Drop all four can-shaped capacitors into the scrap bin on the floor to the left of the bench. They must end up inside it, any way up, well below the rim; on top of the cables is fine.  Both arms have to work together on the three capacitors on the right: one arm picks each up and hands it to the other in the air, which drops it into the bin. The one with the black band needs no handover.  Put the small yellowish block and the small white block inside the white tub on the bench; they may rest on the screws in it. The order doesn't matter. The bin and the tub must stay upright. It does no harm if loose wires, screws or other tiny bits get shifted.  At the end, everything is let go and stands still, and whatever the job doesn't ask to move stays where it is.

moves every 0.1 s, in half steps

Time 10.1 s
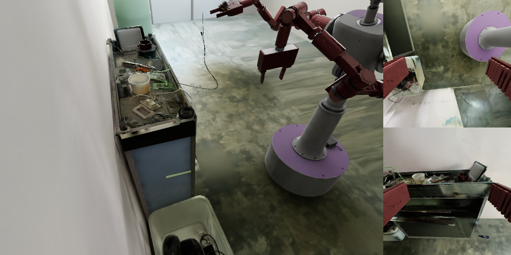C543 R533610633408519465465505594092e665646703 L599645488507599512597491522092e657611430 E500542

B520498499
B520498499
B520498499
B520498499
B520498499
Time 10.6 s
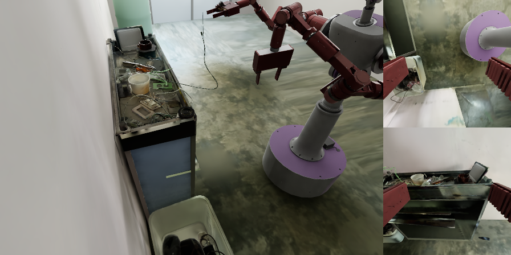C543 R528610632408519465466505594092e660646701 L593645487507599512597491522092e651611429 E500542

B520498499
B520498499
B520498499
B520498499
B520497498
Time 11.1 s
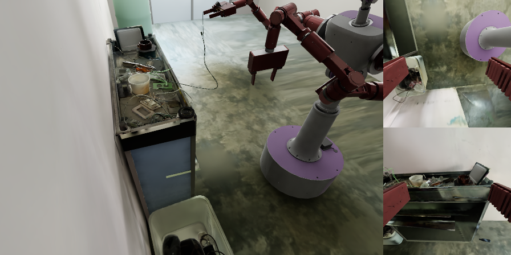C543 R522610630408519465466505594092e654646699 L587645485507599512597491522092e645611427 E500542

B520497498
B520497499
B520498499
B520498499
B520498499
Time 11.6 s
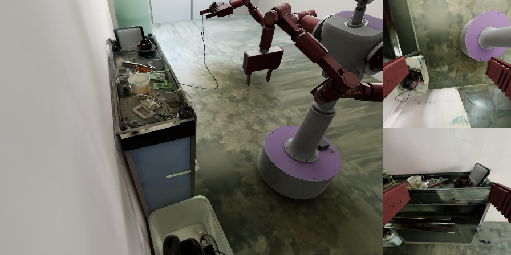C543 R517610629408519466466505594092e649646698 L581645483507599512597491522092e639611425 E500542

B520498499
B520498499
B520498499
B520498499
B520498498
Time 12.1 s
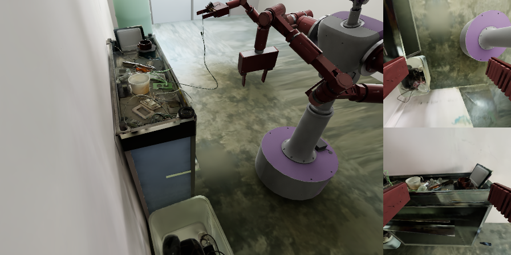C543 R511610627408519466466505594092e643646696 L575645482507599512597491522092e633611423 E500542

B520497498
B520497498
B520497499
B520498499
B520498499
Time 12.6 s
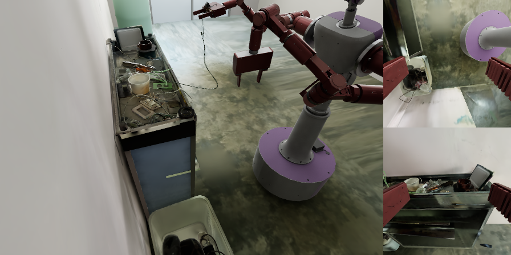C543 R505610626408519466466505594092e638646695 L569645480507599512597491521092e626611422 E500542

B520498499
B520498499
B520498499
B520498499
B520498499
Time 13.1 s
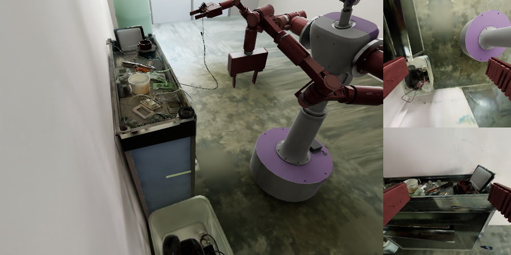C543 R500610624408519466467505594092e632646693 L563645479507599512597491521092e620611420 E500542

B520498499
B520498498
B520497498
B520497499
B520497499
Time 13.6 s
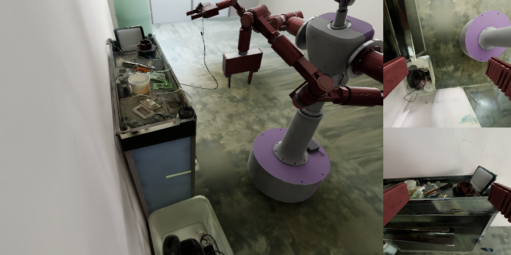C543 R495610623408519466467505594092e627646691 L558645477507599512597491521092e615611419 E500542

B520498499
B520498499
B520498499
B520498499
B520498498
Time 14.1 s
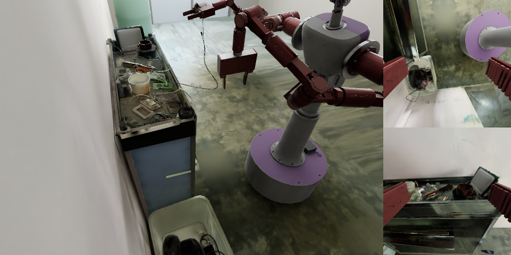C543 R489610622408519467467505594092e622646690 L552645476507599512597491521092e609611417 E500542

B520498498
B520498499
B520498499
B520498499
B520497499
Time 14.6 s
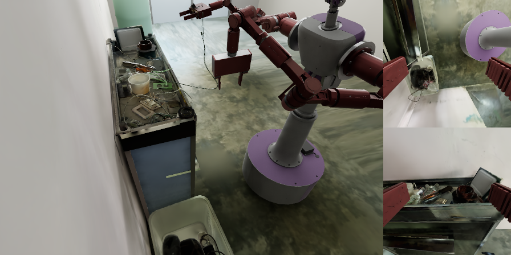C543 R483610620408519467467505594092e616646688 L545645474507599512597491520092e602611415 E500542

B520497499
B520497499
B520498498
B520498498
B520498498
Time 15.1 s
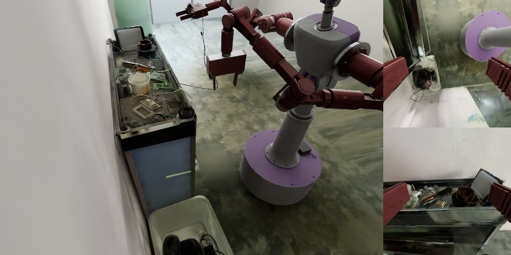C543 R477610619407519467467505594092e610646686 L539645473507599512598491520092e596611414 E500542

B520498499
B520498499
B520498499
B520498499
B520498499
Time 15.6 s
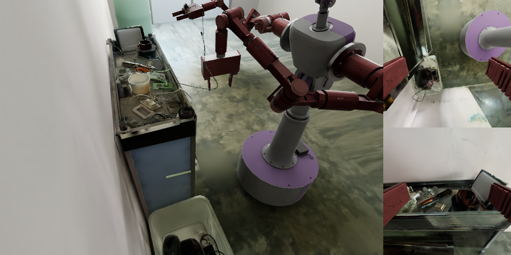C543 R472610618407519467468505594092e605646685 L534645472507599512598491520092e591611412 E500542

B520498499
B520497499
B520497499
B520497499
B521498498
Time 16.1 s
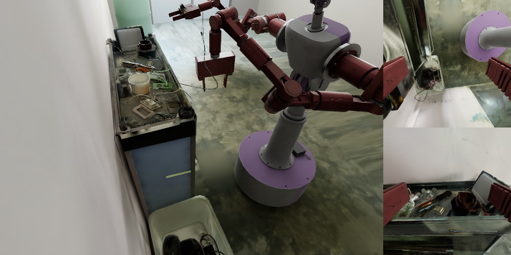C543 R466610617407519467468505595092e599646683 L527645470507599512598491520092e584611411 E500542

B520498498
B520498499
B520498499
B520498499
B520498499
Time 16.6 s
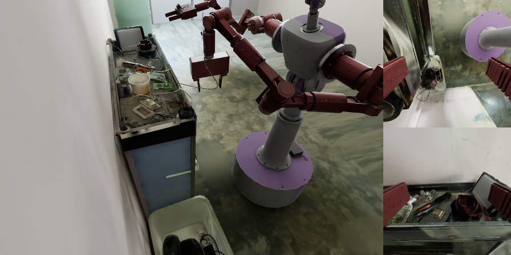C543 R461610616407519468468505595092e594646682 L522645469507599512598491520092e578611409 E500542

B520498499
B520498499
B520498499
B520498498
B520497498
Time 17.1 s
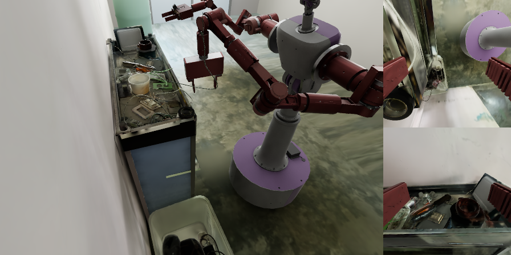C543 R455610614407519468468505595092e588646680 L515645467507599512598491519092e572611407 E500542

B520497499
B520497499
B520498499
B520498499
B520498499
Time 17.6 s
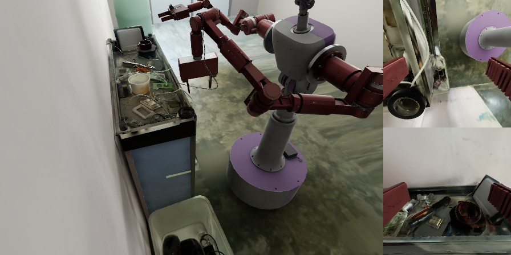C543 R449610613407519468468505595092e583646678 L509645466507599512598491519092e566611406 E500542

B520498499
B520498499
B520498499
B520498498
B520498498
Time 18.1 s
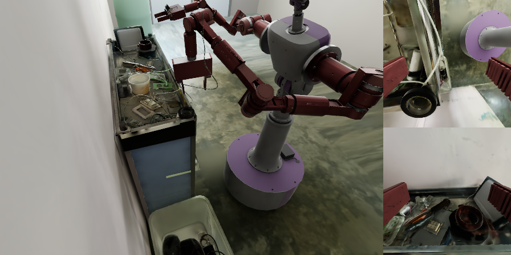C543 R443610612407519468469505595092e577646677 L503645464507599512598491519092e559611404 E500542

B520498499
B521498499
B521497499
B521497499
B520497499
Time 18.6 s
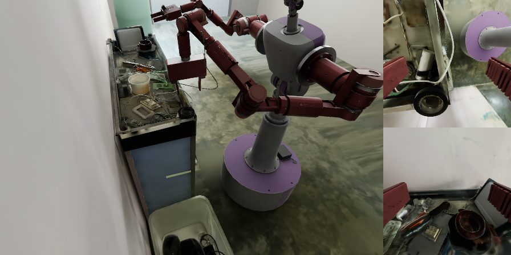C543 R438610610407519468469505595092e572646675 L498645463507599512598491519092e554611403 E500542

B520498499
B520498498
B520498498
B520498499
B520498499
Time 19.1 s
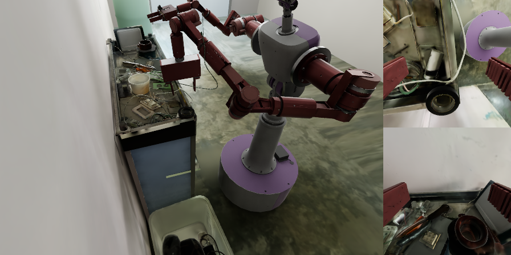C543 R432610609407519469469505595092e566646674 L491645462507599512598491518092e547611402 E500542

B520498499
B520498499
B520498499
B520498499
B520498498
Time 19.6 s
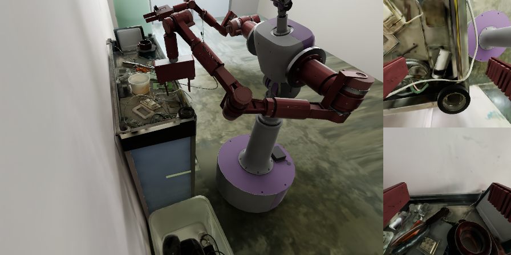C543 R426609608407519469469505595092e561646672 L485645460507599512598491518092e541611400 E500542

B520497498
B520497499
B515498499
B510498499
B505499500
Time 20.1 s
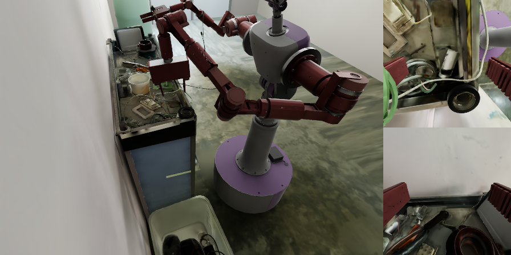C543 R422609607407519469470505595092e556646671 L481645459507599512598491518092e536611399 E500542

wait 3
R495502509501502498500e499492504
R484506535504506493500e501470511
R473510569510512484500e497440520
R462508595514518477500e492410525
R453500609517520474500e480384523
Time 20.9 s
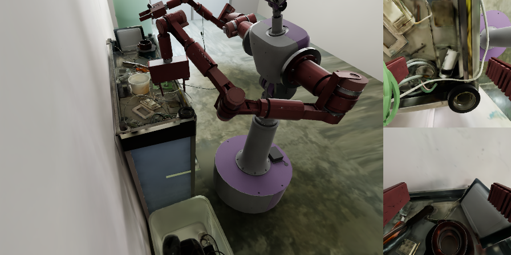C543 R415611623407533481480501598092e554631674 L480645459507599512598491518092e536611399 E500542

R447488609520522471500e466364514
R442476592520522467500e445348500
R435466561518520466500e421344478
R427468518516516465500e400350454
R421476471514512465500e379362428
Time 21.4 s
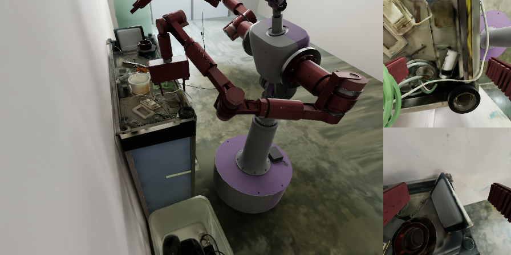C543 R401605642419558504497489599092e539597672 L480645460507599512598491518092e535611399 E500542

R418498418509508461500e360386401
R421530375503504459500e349416376
R431568338499500458500e351452360
R450604313497498453500e357484347
R476630300493496451500e371514343
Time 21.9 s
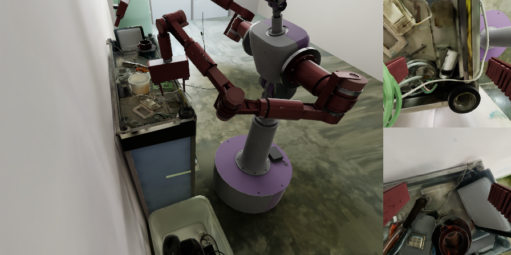C543 R383615610447584508496488599092e502578640 L480645460507599512598491518092e535611399 E500542

R500648302491496451500e392538348
R525652318492496453500e414552360
R540640343493496458500e439556380
R546622370491496463500e456554399
R543592405494498473500e474544428
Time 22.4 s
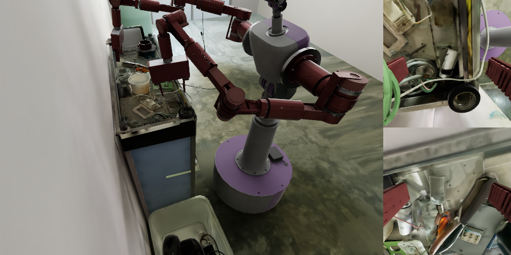C543 R390654562486599499490500599092e480591604 L480645459507599512598491518092e536611399 E500542

R529554444498498482500e485528457
R511520479498500493500e495510484
R501504496
hold
hold
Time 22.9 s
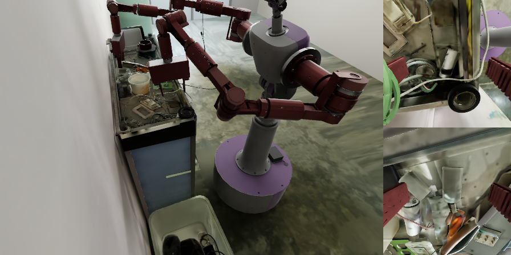C543 R392659557492600498490501599092e479594599 L480645459507599512598491518092e536611399 E500542

hold
L503512497499504497462
L506524496499508497462
L504526493499508497483
L504526493499506496500e502498488
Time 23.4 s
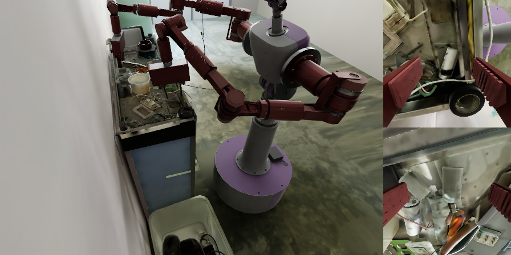C543 R392659557492600498490501599092e479594599 L481649458510599511598489514057e536613398 E500542

L506526494499506496500e502492488
L505526491497506495500
L504526493497506495500
L506526496499508497500
L506526494499508497500
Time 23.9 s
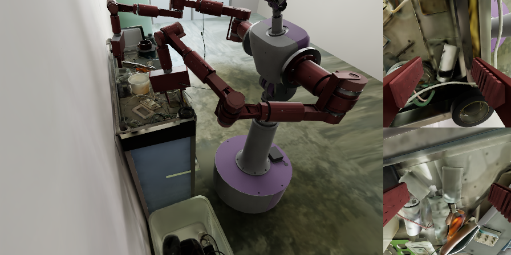C543 R392659557492600498490501599092e479594599 L483656456514599508599485507056e536614397 E500542

L504526493497506495500e501496492
L504526493497506495500e501492492
L504524493499506496500
L504526493499508496500
L506526494499508496500
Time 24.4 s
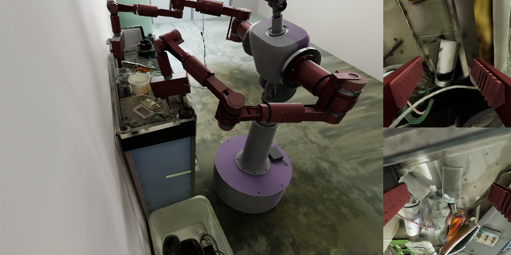C543 R392659557492600498490501599092e479594599 L484662455518598506598482501056e536615396 E500542

L506526494499506496500
L506526494499506497500e502500494
L506528496e501498490
L504526499
L506526502
